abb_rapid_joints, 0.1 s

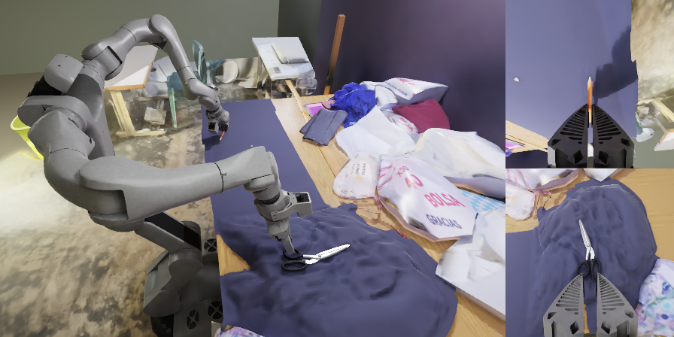R joints 31 -66 -123 -89 143 -55 -44, 576 -373 164, 29 -2 -96, -8 -100 0, 30. L joints -32 58 156 -125 13 51 -59, 447 450 45, 19 48 -86, -92 38 1, 7. Camera 380 -853 938, 12 73 -67, 99 -17 0
T_ROB_R: MoveAbsJ [31.3,-65.5,-123.4,-88.7,142.9,-54.5,-43.9], vmax, fine, tool0;
T_ROB_R: g_MoveTo 30.3;
T_ROB_L: MoveAbsJ [-31.7,57.5,155.9,-124.8,13.4,50.7,-58.6], vmax, fine, tool0;
T_ROB_L: g_MoveTo 6.7;

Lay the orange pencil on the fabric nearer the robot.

T_ROB_R: g_MoveTo 31.1;
T_ROB_L: MoveAbsJ [-36.2,54.0,161.6,-135.3,21.3,49.7,-56.8], vmax, fine, tool0;
T_ROB_L: g_MoveTo 2.3;
